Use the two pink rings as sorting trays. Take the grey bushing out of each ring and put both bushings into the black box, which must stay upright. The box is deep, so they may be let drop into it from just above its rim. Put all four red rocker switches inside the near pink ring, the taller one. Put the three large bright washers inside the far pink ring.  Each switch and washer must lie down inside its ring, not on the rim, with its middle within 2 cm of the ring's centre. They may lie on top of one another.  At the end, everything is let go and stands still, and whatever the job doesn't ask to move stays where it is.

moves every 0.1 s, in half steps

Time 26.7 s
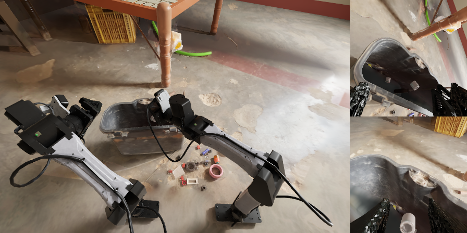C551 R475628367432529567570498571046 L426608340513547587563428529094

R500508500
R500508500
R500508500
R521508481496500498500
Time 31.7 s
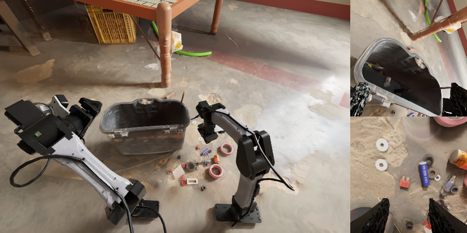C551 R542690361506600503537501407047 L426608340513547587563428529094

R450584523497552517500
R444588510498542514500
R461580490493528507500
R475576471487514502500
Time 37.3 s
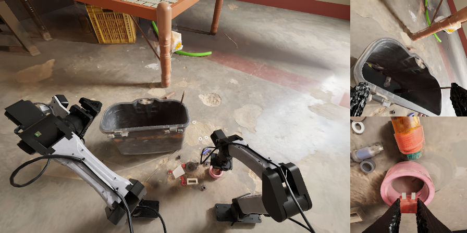C551 R555702323502600496598497479019 L426608340513547587563428529094

R498514514511496502500
R496504515508498501500
R496498515508498501490
R497496510506498501490
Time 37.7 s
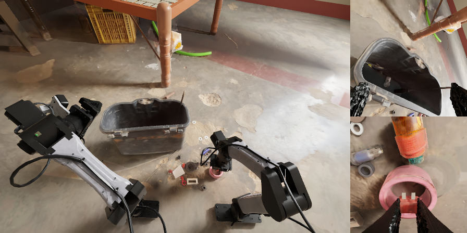C551 R555704323502600498598498480019 L426608340513547587563428529094

R497494510506500501504
R497494507
R497494507
R497496507506500501490
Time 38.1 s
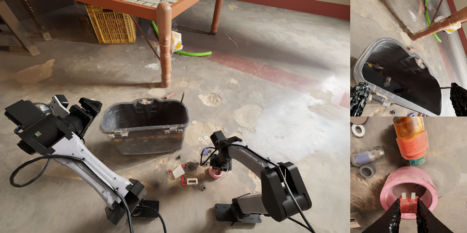C551 R555704324502600499598498481019 L426608340513547587563428529094

R499496506
R498496504503500500504
R501496502
R500496500
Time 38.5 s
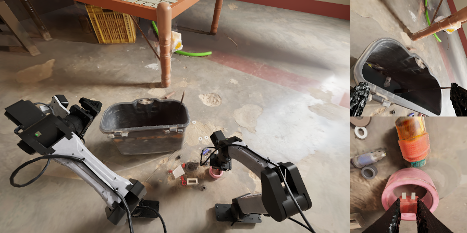C551 R555704324501600500598499481019 L426608340513547587563428529094

R500496500
hold
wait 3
R502508499
R502516499
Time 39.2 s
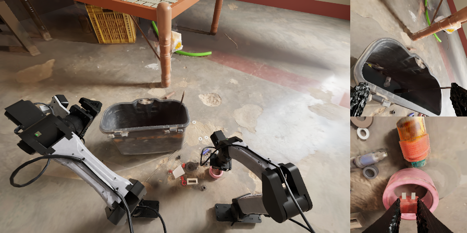C551 R555703325501600500598499481019 L426608340513547587563428529094

R502524499
R502528499
R501522502
R500518503
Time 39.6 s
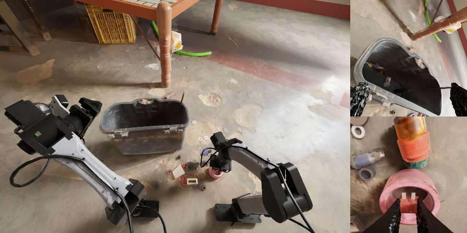C551 R555705324501600501598499481019 L426608340513547587563428529094

R501514502
R502514499
R503514498
R503514498
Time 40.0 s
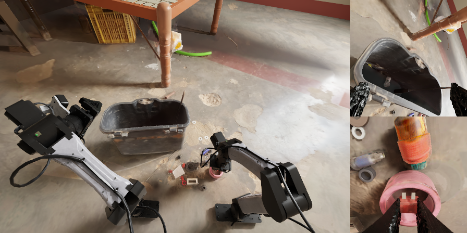C551 R555706324501600501598499481019 L426608340513547587563428529094

R503512498
R502506499
hold
hold
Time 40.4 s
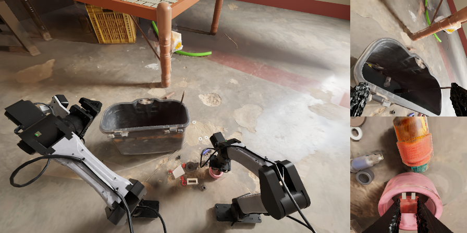C551 R555707324501600500598499481019 L426608340513547587563428529094

hold
R500500500500500500514
R500500500500500500506
hold
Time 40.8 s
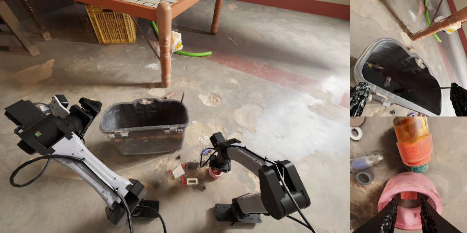C551 R555707324501600500598499481027 L426608340513547587563428529094

hold
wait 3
R503488493496500498500
R504478488493498497500
R506454484490496497500
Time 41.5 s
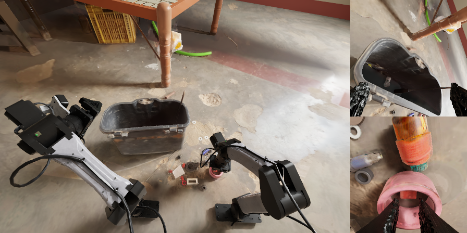C551 R555707324502600499598498481025 L426608340513547587563428529094

R508432480488494496500
R487400482494486499500
R470380477500480500500
R420400456504456502521
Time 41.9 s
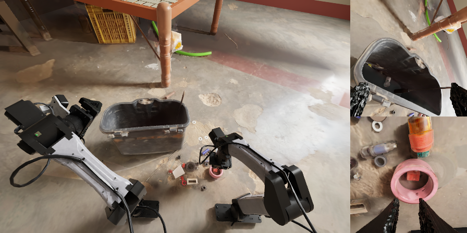C551 R551695323501600499599499490030 L426608340513547587563428529094

R383430438504434502521
R356462427500422500524
R345474440502422499513
R339478469502428499507
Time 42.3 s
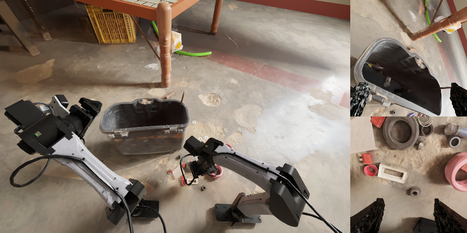C551 R527690312501600501593499536058 L426608340513547587563428529094

R334484487500430500500
R337492514504434502500
R339498528505434507500
R375522541506448508500
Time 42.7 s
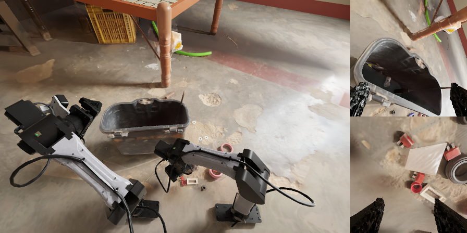C551 R501692313501600500576499565059 L426608340513547587563428529094

R407542553506462508500
R447558557505474507500
R462564561505480507500
R480552548505490507500
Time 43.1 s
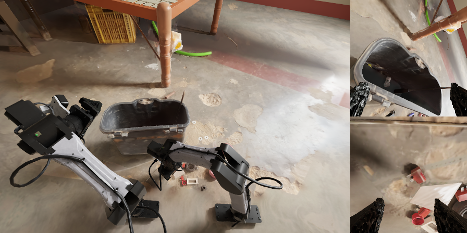C551 R494704319502600500566499575059 L426608340513547587563428529094

R490540531502496503500
R493522515
R497514507
R501508504
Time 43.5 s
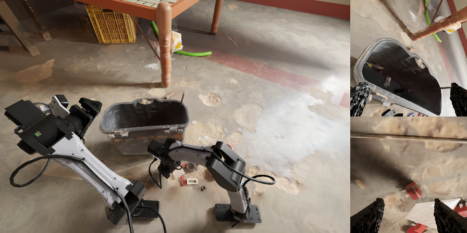C551 R493707321500600501565499576059 L426608340513547587563428529094

R501506504
R502506503
R502506503
R502504503
R502504503
hold
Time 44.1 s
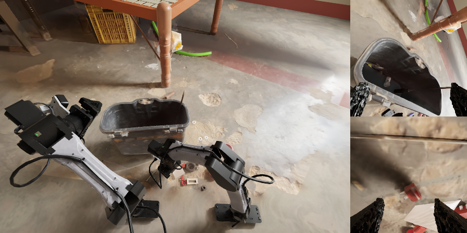C551 R493708322501600501565499576059 L426608340513547587563428529094

hold
hold
hold
R498500504500504500490
R495502511501506502491
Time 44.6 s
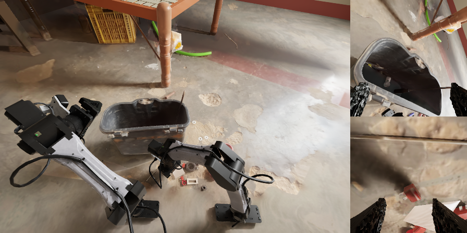C551 R493708322501600501565499576052 L426608340513547587563428529094

R496502508501504502495
R493500507
R493496505
R493496505
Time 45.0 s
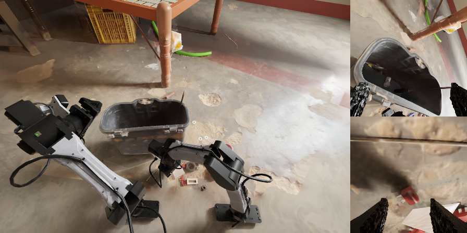C551 R493709323501600501566499575050 L426608340513547587563428529094

R495496503
R495496503
R495496503
R495496503
R495496503
R495496503
R495496503
R495496503
R495496503
R497496502
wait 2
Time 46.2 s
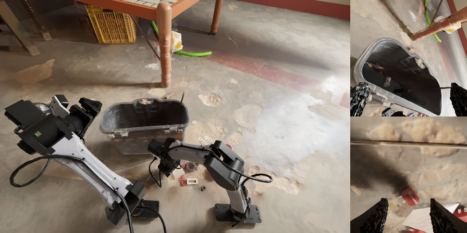C551 R493708323500600501566499575050 L426608340513547587563428529094

hold
R500504500
R500510500
R500514500
R502518499
R503522498
R505524497
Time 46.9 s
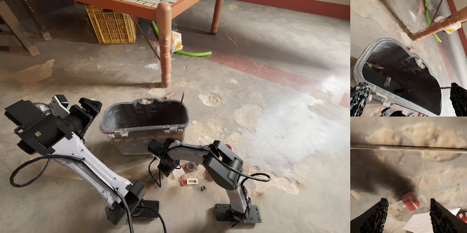C551 R492710324499600502566499575050 L426608340513547587563428529094

R508520494
R510518493
R513514491
R515514490497500495500
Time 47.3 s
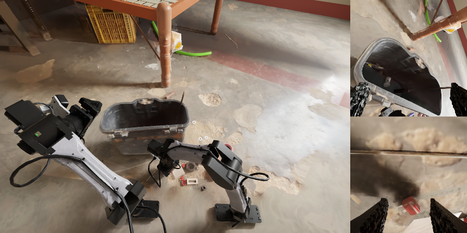C551 R491710324499600502566499575050 L426608340513547587563428529094

R515514490497500495500
R515514490497500495500
R515514490497500495500
R511510492
R507506495498500497460
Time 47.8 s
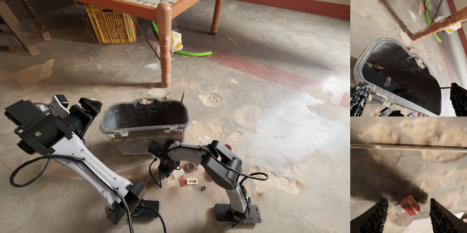C551 R493712323500600501566499575040 L426608340513547587563428529094

R503502498499500498460
R502500499500500500479
R499500498500500500489
R500498500500500500489
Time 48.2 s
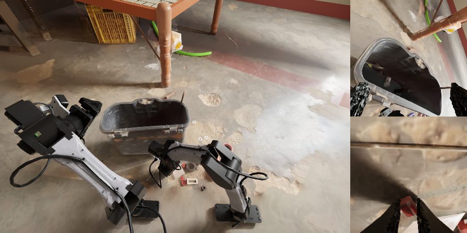C551 R493712323501600501566499575021 L426608340513547587563428529094

R500498500500500500489
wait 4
R505486497498500497490
R508472494495502493490
R511446488495502493490
R513420481497504492490
R512394465499500496490
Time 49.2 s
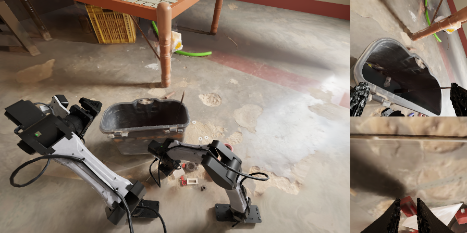C551 R494709322504600498568498574021 L426608340513547587563428529094

R513370449501498502490
R540370452505490507490
R567382460506486508490
R617422479503484505490
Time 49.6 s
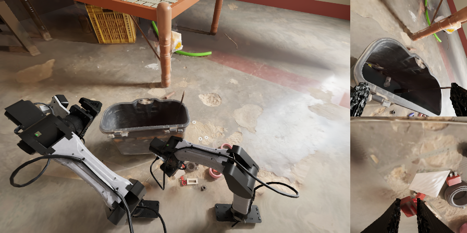C551 R499693317499600502566500575021 L426608340513547587563428529094

R655462491502480499490
R679482501498480494490
R678484503497478495490
R667482508502476499490
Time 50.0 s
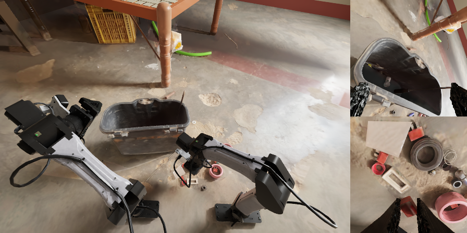C551 R527691318500600501566499575021 L426608340513547587563428529094

R662484511504474502490
R640502512506478501490
R620520514508480501490
R576546508506482501490
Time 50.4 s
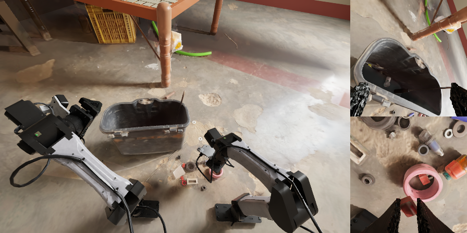C551 R551693320500600500566500575021 L426608340513547587563428529094

R542560512508486501490
R513552508508488501490
R503544500504490502490
R500524503503492500490
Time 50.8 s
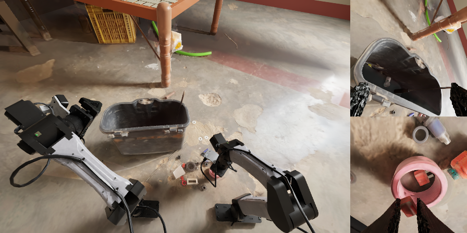C551 R555702319501600499565500576021 L426608340513547587563428529094

R499512506503494500490
R497500510506494501490
R497498507506494501490
R499498506504494502490
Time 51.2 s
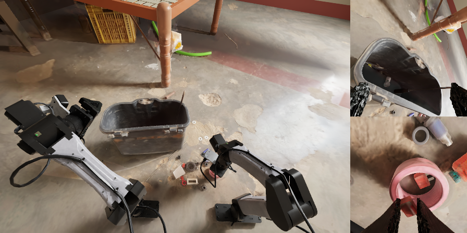C551 R555703319500600500565500576021 L426608340513547587563428529094

R498498504503494500490
R500498503503494500490
hold
hold
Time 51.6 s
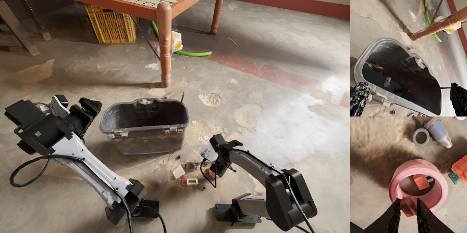C551 R555703319500600500563500578021 L426608340513547587563428529094

hold
R500504503
R500510503
R500510503
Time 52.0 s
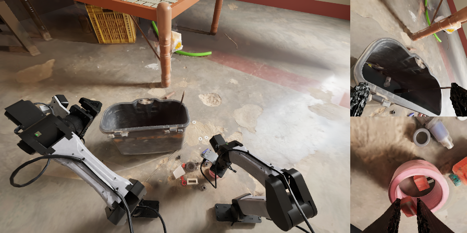C551 R555704319500600501562499578021 L426608340513547587563428529094

R500506503
R500504503
hold
hold
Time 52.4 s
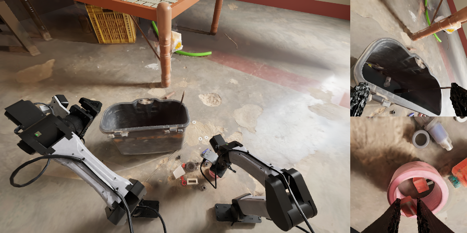C551 R555704320500600502562499578020 L426608340513547587563428529094

hold
R500502500499502498514
R500502500497502500506
hold
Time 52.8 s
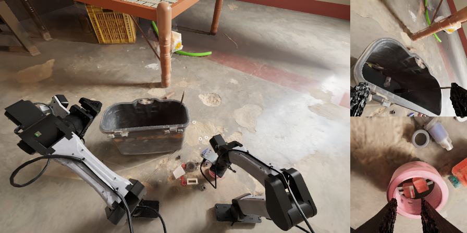C551 R555705320500600501562499578028 L426608340513547587563428529094

hold
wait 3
R500486497497500500500
R501476492494502499500
R504458488493506497500
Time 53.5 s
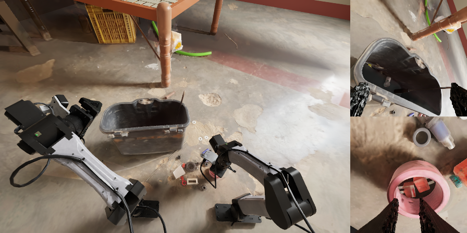C551 R555704320501600500562500578026 L426608340513547587563428529094

R504444485492508496500
R487422485496520498500
R470404482499530498500
R422414476503540500521
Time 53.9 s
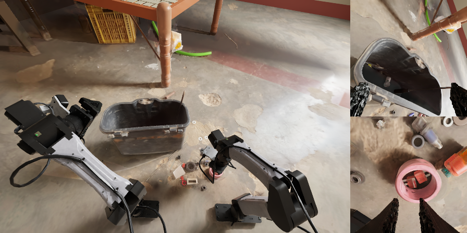C551 R551695321500600501568499573031 L426608340513547587563428529094

R385438468504548502521
R360466454500550500520
R353484451497556500509
R354496458497552502505
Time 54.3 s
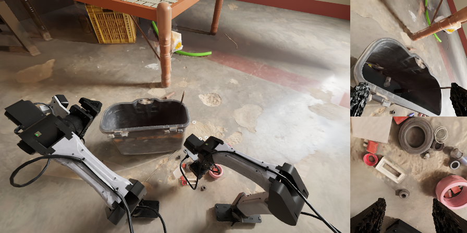C551 R527690314500600502577499564055 L426608340513547587563428529094

R355500467501548504500
R379520494503538508500
R395540515505526511500
R434558531504518509500
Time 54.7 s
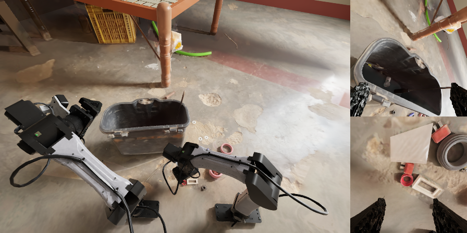C551 R511696311501600501585498553056 L426608340513547587563428529094

R456562538505510507500
R478552528503508505500
R496546512500506500500
R505530504
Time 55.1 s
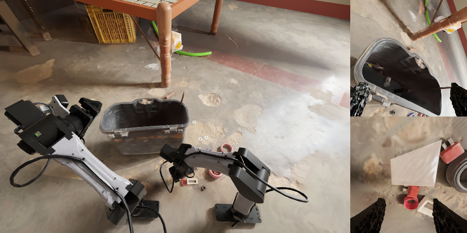C551 R507704314501600502586499551056 L426608340513547587563428529094

R504518499
R503510500
R503508500
R504508499
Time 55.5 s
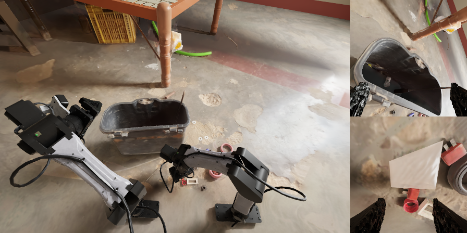C551 R507704314500600502586499551056 L426608340513547587563428529094

R504508499
R506508498
R503506498
hold
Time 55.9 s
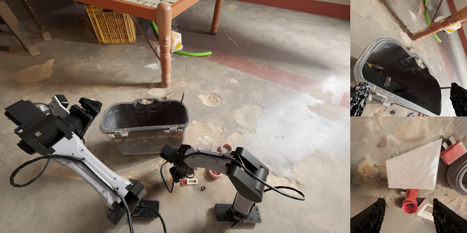C551 R508705314501600501587498549056 L426608340513547587563428529094

hold
hold
hold
R500508497500498500487
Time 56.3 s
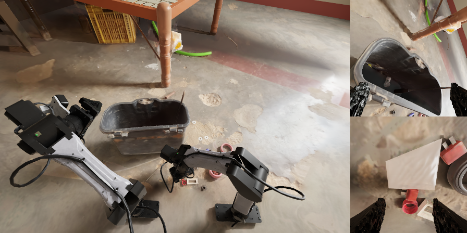C551 R508706314501600501587498549053 L426608340513547587563428529094

R503516493500498500487
R503520493500498500493
R499520496
R494518499
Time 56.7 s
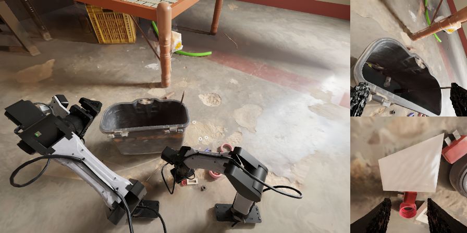C551 R509709314502600501587498549043 L426608340513547587563428529094

R493518500
R493518500
R494516499
R494510499
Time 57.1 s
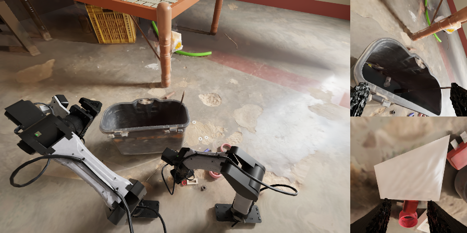C551 R509712314502600501587498549043 L426608340513547587563428529094

R494504499
R493500497
R496500498
R496500498
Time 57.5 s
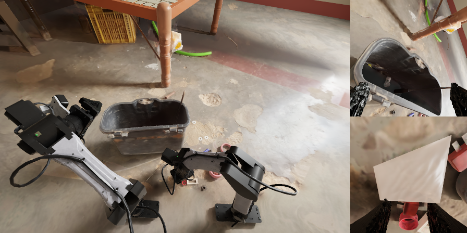C551 R508712314501600501587498549043 L426608340513547587563428529094

R496500498
R498500497
hold
R499500498500498500466
R499500498500498500466
R499500498500498500483
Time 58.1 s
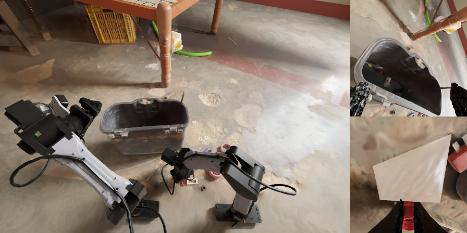C551 R508712314501600501587498549013 L426608340513547587563428529094

hold
hold
hold
R499500498500500500505
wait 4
R507486495498500497500
R513472494495500493500
R517442486494498492500
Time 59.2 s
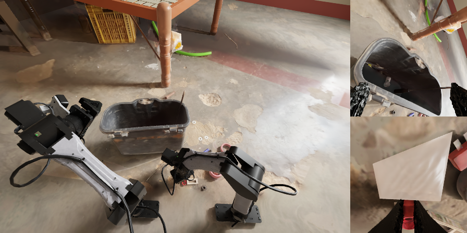C551 R509712313503600500587497549013 L426608340513547587563428529094

R518414480493496490500
R514380475498484497500
R519358467500472503500
R550376477501442504500
